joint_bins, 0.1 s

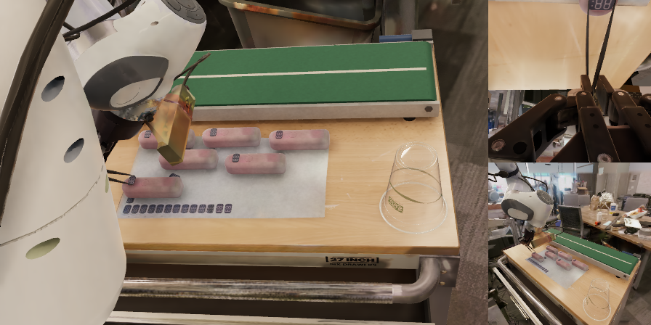R joints -13 14 30 -138 59 143 -128, 449 244 69, -4 64 -77, -100 -5 0, 12. Camera -120 -195 697, 66 22 -72, 15 -98 -16

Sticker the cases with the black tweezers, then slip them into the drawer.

128 127 128 127 131 129 127 50
